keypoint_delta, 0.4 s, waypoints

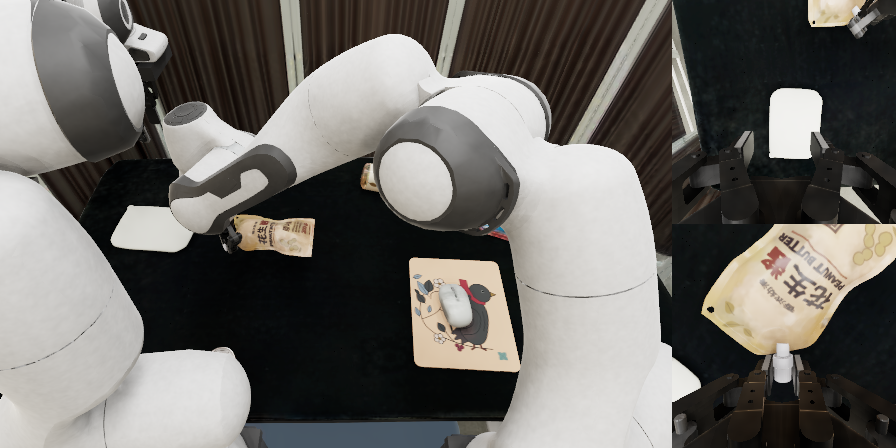R -234 711 538, 0 100 0, 61 0 -79, 18. L -385 524 693, 0 100 0, -7 0 -100, 52. Camera 825, 0 77 64, 100 0 0

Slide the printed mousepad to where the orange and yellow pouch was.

R452515482511500485490500515 L500499499499501496499501505
